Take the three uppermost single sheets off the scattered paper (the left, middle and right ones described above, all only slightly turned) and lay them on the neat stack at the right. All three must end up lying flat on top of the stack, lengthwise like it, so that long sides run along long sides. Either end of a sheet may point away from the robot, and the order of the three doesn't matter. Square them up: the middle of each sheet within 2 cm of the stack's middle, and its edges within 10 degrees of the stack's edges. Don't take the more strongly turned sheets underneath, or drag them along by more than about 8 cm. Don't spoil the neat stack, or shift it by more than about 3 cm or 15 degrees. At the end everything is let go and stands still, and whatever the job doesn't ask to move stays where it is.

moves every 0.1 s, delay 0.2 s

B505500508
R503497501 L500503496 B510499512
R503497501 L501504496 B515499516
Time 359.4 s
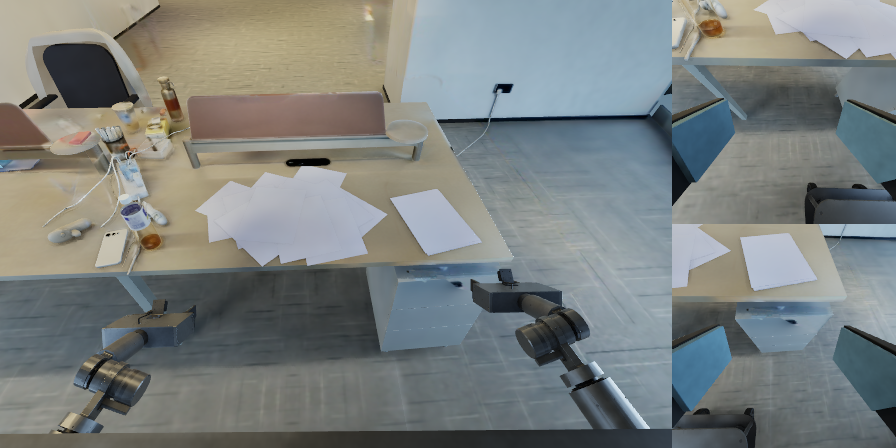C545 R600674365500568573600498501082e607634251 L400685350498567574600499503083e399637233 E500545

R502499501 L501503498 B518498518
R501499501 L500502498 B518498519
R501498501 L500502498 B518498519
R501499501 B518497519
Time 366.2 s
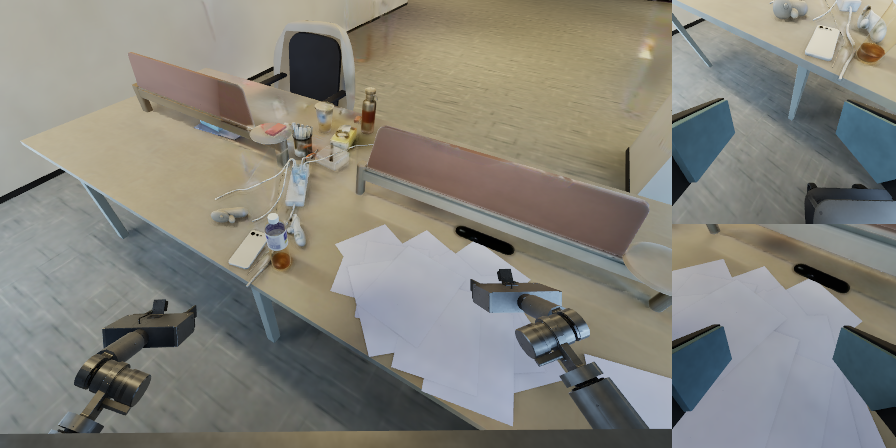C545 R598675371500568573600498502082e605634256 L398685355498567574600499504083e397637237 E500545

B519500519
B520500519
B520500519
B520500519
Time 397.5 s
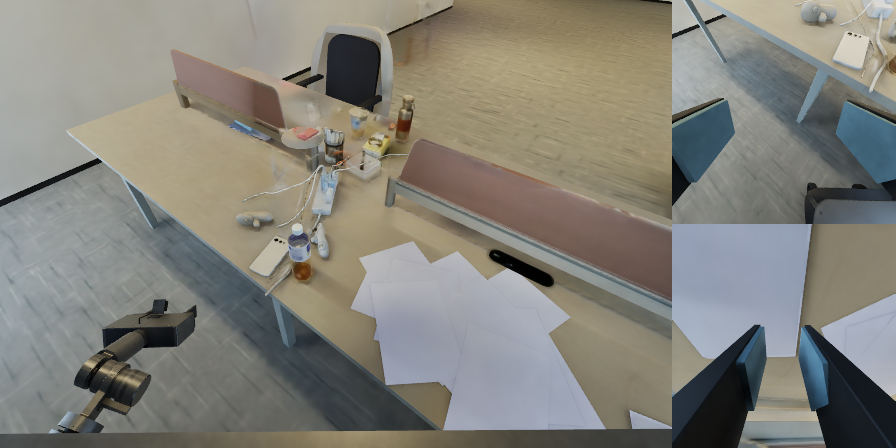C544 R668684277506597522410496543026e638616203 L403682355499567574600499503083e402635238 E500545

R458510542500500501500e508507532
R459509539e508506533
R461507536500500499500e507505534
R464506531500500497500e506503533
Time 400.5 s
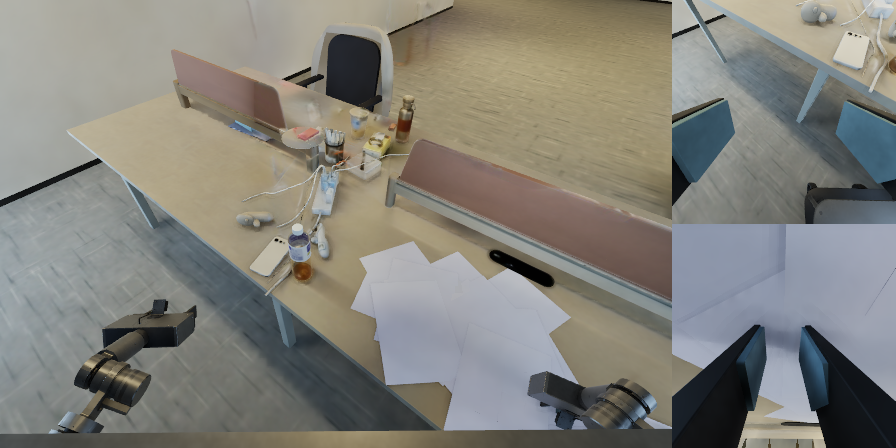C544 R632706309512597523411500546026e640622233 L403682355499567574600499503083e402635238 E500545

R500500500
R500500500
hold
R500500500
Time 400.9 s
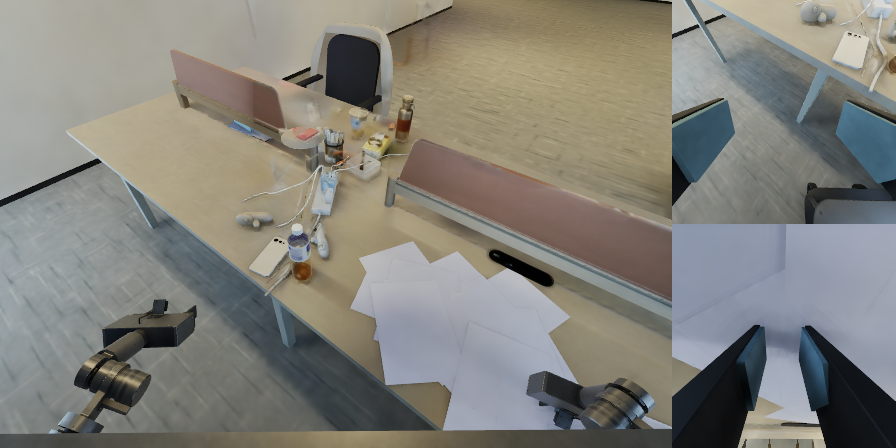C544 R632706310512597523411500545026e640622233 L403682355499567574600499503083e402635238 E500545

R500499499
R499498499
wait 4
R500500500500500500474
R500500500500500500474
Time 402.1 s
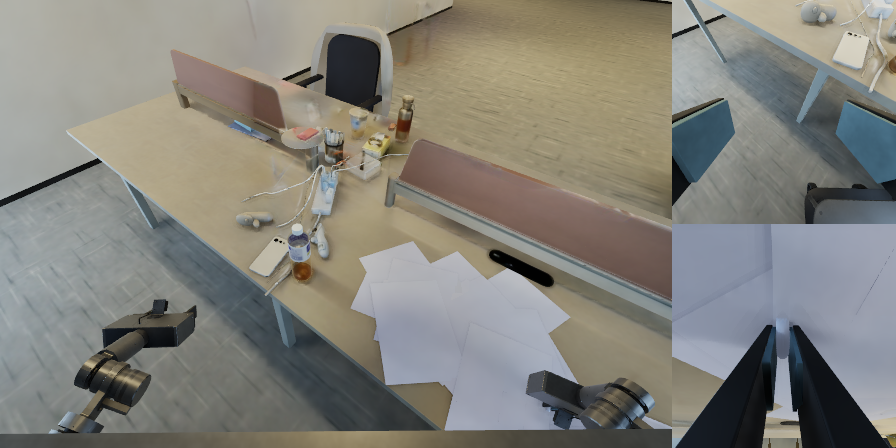C544 R632706310512597523411500546008e640622233 L403682355499567574600499503083e402635238 E500545

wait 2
R503492497
R506483494
R512477490
R516473487
R522471480
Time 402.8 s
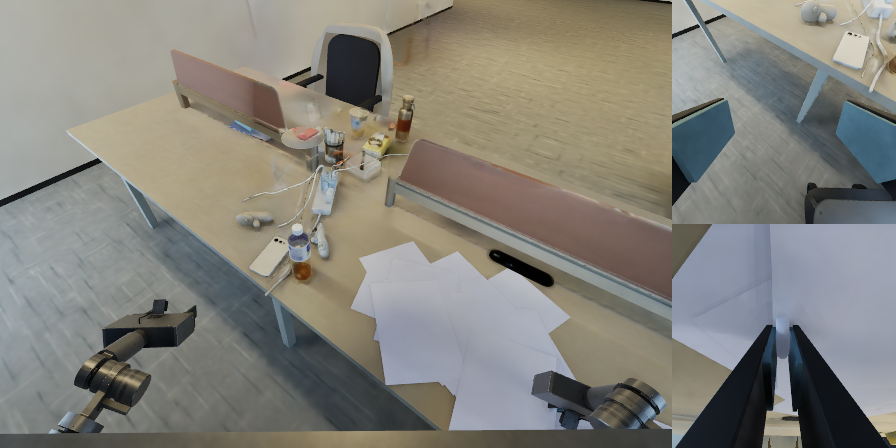C544 R634700307512597523411500546008e644619229 L403682355499567574600499503083e402635238 E500545

R528470474500499500492
R531469471
R533469470500499499492
R534469469
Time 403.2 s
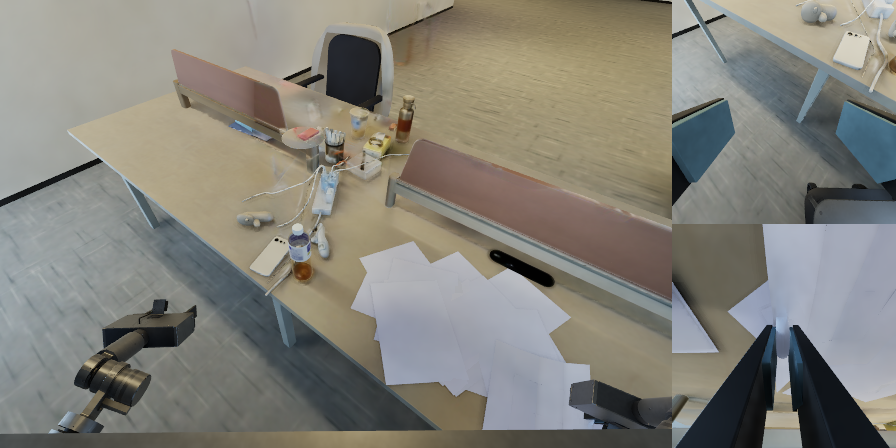C544 R645687297511597523411500545008e654608219 L403682355499567574600499503083e402635238 E500545

R533469469499499500492
R534469469
R533469469500499499492
R533469468
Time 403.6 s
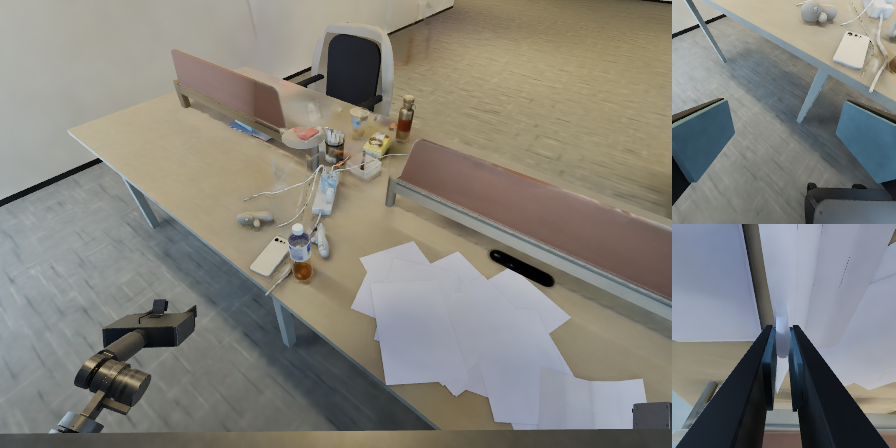C544 R658674285511597523410499544008e663592207 L403682355499567574600499503083e402635238 E500545

R533469467499499500492
R518483481
R505497494
hold
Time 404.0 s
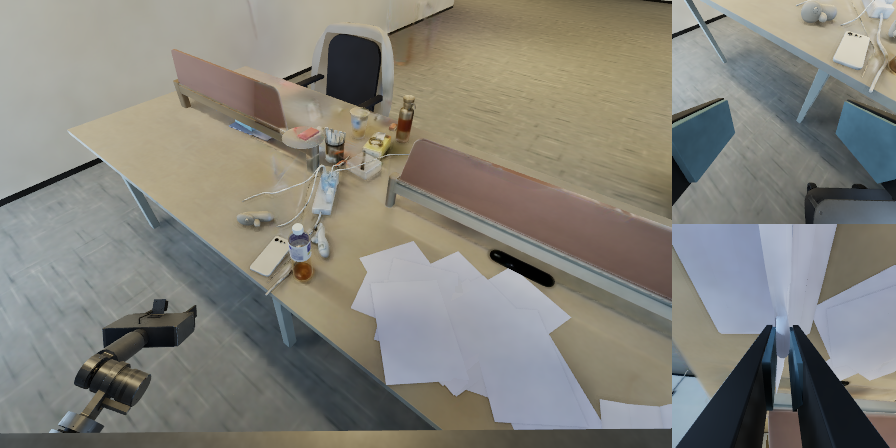C544 R672661272511597523410500543008e666573196 L404682356499567574600499503083e402635238 E500545

hold
hold
R502501500e500501501
R509506499499500499492e500504501
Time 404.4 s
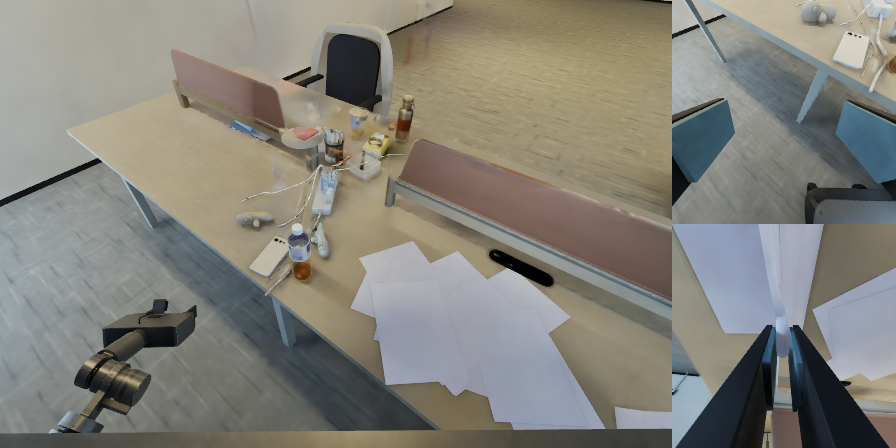C544 R672661273511597523409500542008e666572195 L403682355499567574600499503083e402635238 E500545

R517512497e499508502
R524516496499499499492e497511501
R530520493498499498492e497515502
R534524492e496517503
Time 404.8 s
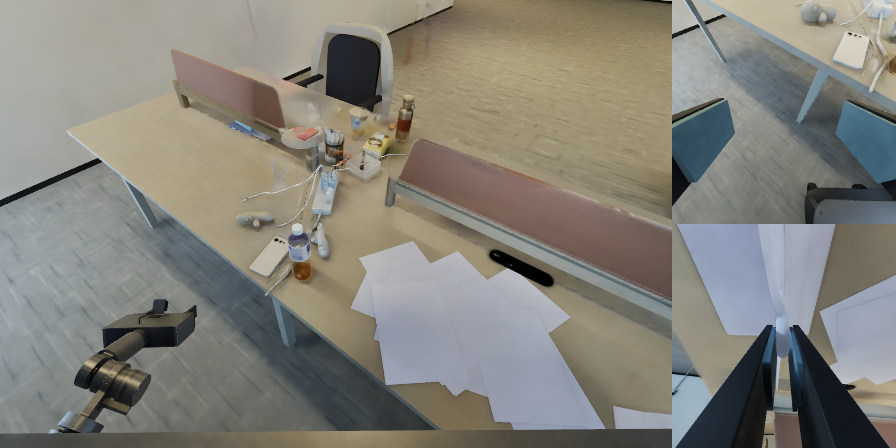C544 R678666271512597521409502541008e665575196 L403682355499567574600499503083e402635238 E500545

R535526490499499500492e496519504
R536528489e495521506
R534529488e495521507
R531529486e495521508
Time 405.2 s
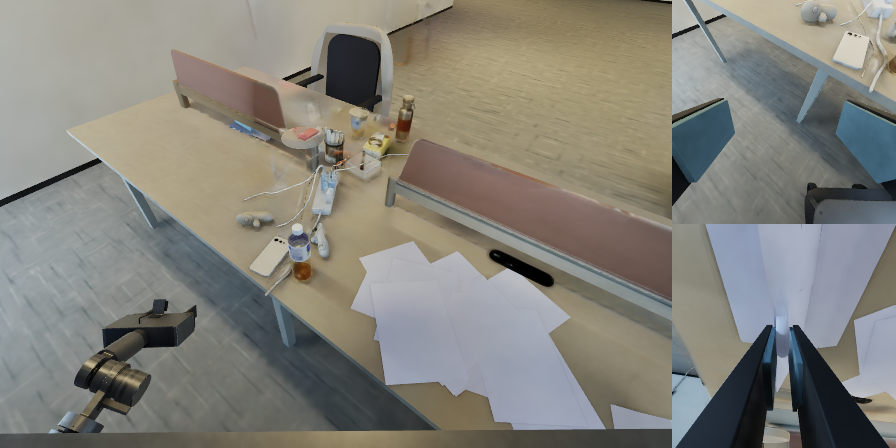C544 R694678266512597520408504539008e663583198 L403682355499567574600499503083e402635238 E500545

R528529485501501501492e494521509
R523529485e495520510
R518527486502502501492e495518510
R514525487e495516510
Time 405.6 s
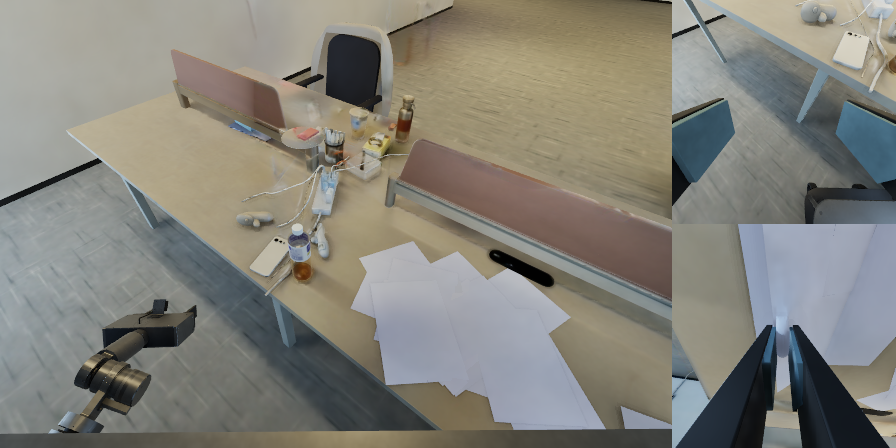C544 R706691260512597520408503539008e661592201 L403682355499567574600499503083e402635238 E500545

R510522488501502501492e496514509
R506518491e496511508
R504513494e497508506
R502508496e498504503
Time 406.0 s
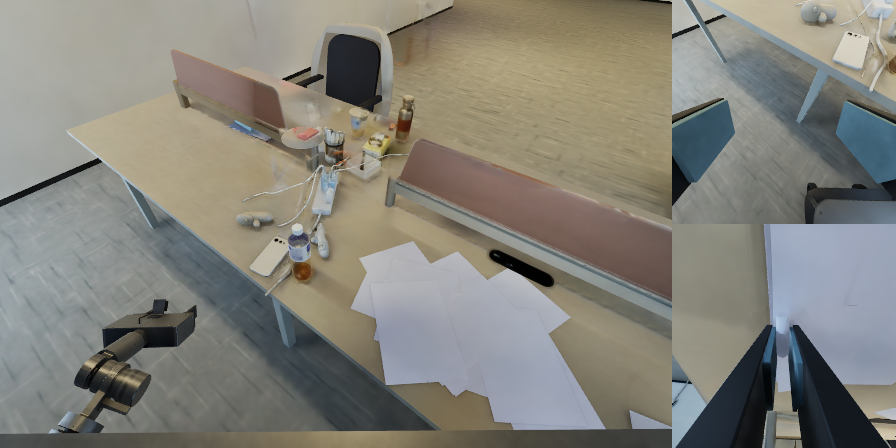C544 R711700254511597522409501541008e659597205 L403682355499567574600499503083e402635238 E500545

R500503499e499501500
hold
hold
hold
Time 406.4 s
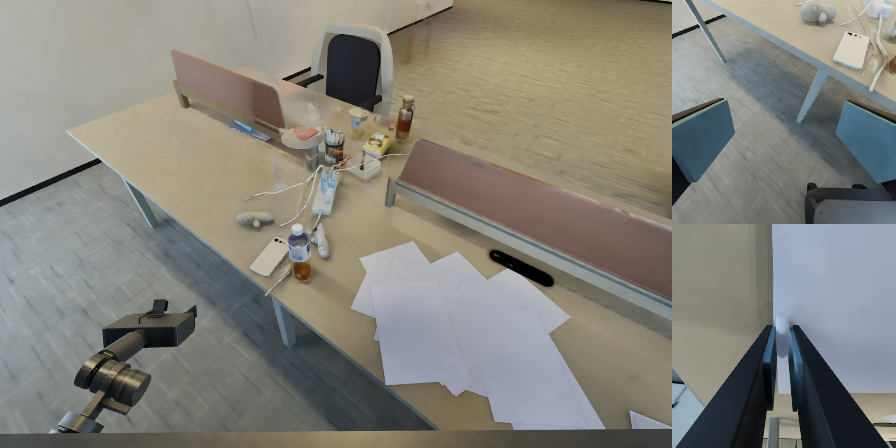C544 R711702253511597522409500542008e659599206 L403682355499567574600499503083e402635238 E500545

hold
R500500500501500500518
R501500500501500500518
R500500500500500500509
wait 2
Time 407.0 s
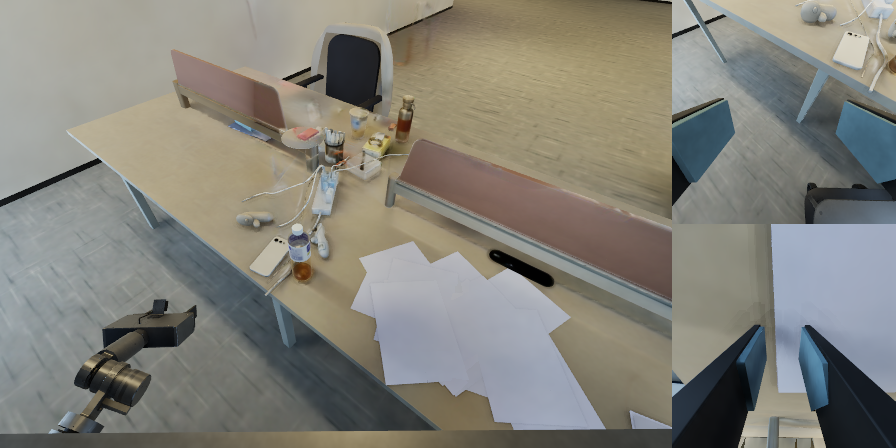C544 R711703253511597523409500542025e659599206 L403682355499567574600499503083e402635238 E500545

hold
R500493499
R499487498
R498482494
R497478491
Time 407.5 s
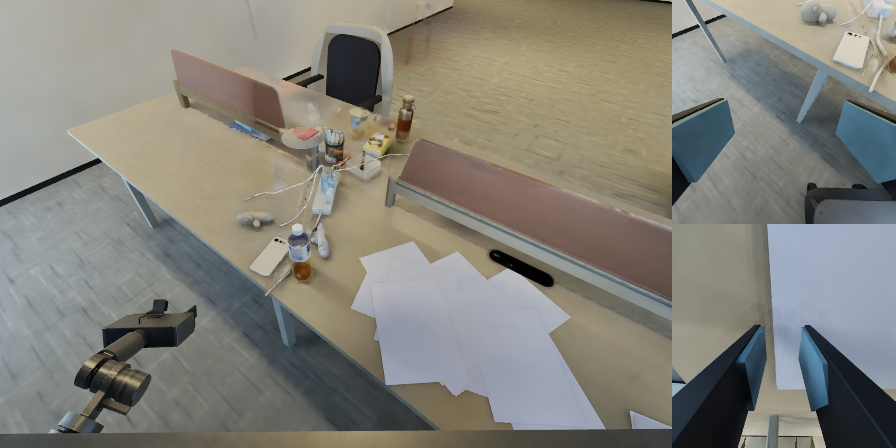C544 R711700253510597523409500542025e659597203 L403682355499567574600499503083e402635238 E500545

R495474485
R493472481
R491468478
R490465476
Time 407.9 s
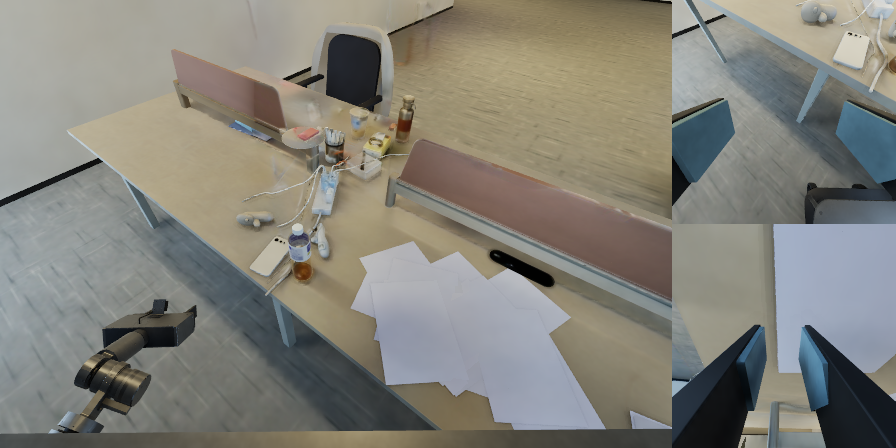C544 R709688248511597523409500542025e659588195 L403682355499567574600499503083e402635238 E500545

R495481485
R499497496
R500500500
hold
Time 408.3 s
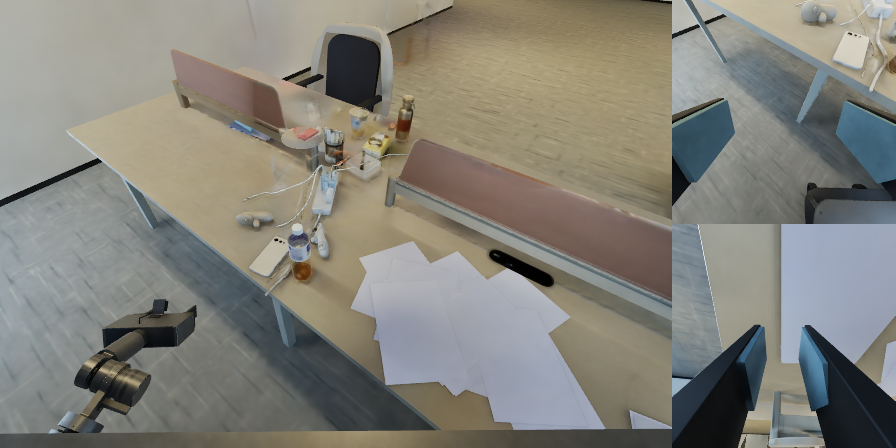C544 R707679242511597523409500542025e658580187 L403682355499567574600499503083e402635238 E500545

hold
hold
hold
hold
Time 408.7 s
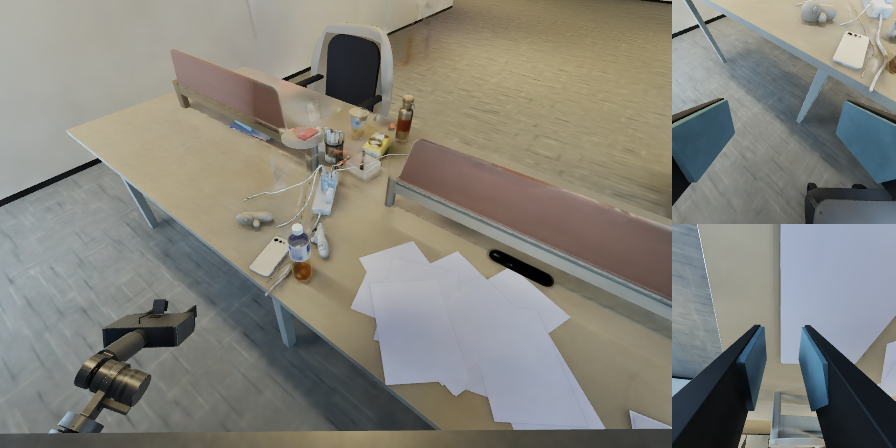C544 R707680242511597523409500542025e658580187 L403682355499567574600499503083e402635238 E500545

hold
hold
hold
hold
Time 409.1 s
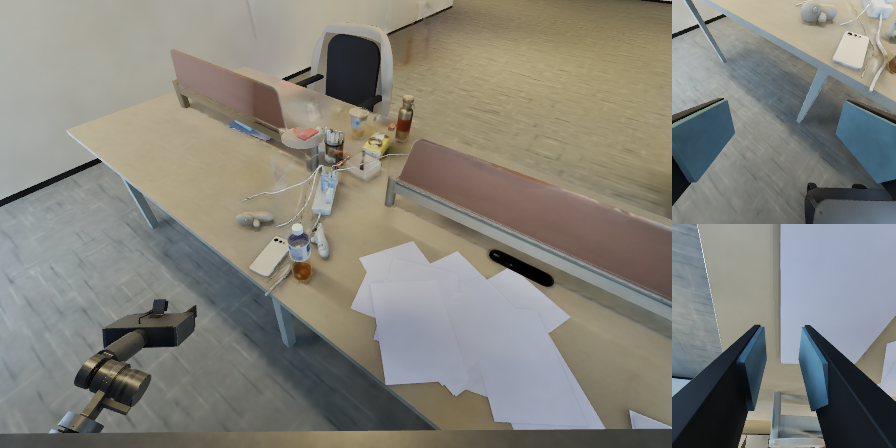C544 R707680242511597523409500542025e658580187 L403682355499567574600499503083e402635238 E500545

hold
hold
hold
hold
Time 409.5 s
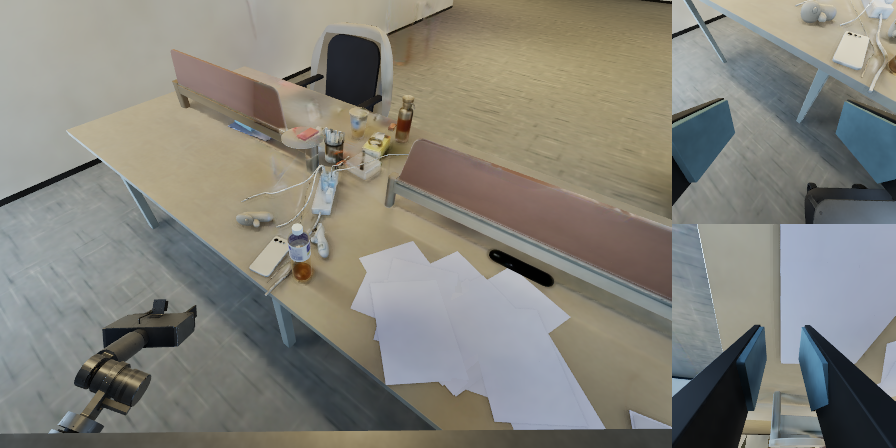C544 R707680242511597523409500542025e658580187 L403682355499567574600499503083e402635238 E500545

done
